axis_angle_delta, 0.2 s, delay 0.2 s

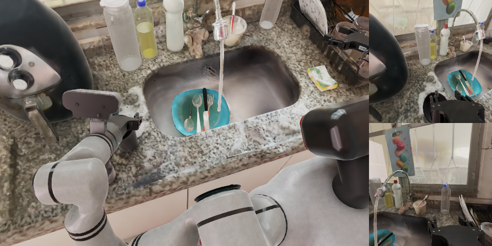R 423 -330 338, 93 24 -28, 25 -97 -1, 64. L 349 337 311, 71 -27 -65, -39 -92 -4, 50. Camera -38 304 869, 49 -16 -86, -31 -95 0

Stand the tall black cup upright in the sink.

left position: -2.3 0.5 -0.8; rotation: 0.50 0.82 -0.29 9.1; gripper: 4.6
